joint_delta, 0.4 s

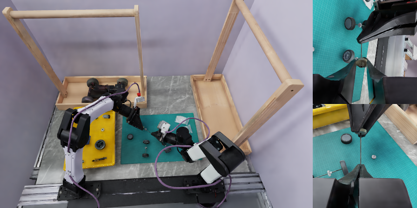R joints 31 89 12 65 -29 -12, 255 -60 87, 48 86 -16, 88 -46 12, 1. L joints -27 120 88 -47 66 17, 288 2 117, -32 -86 -41, -59 -16 79, 19. Camera -156 -49 972, 57 -3 -82, -5 -100 1

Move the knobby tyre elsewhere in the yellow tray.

R499497499497497501499 L488496485537495475494
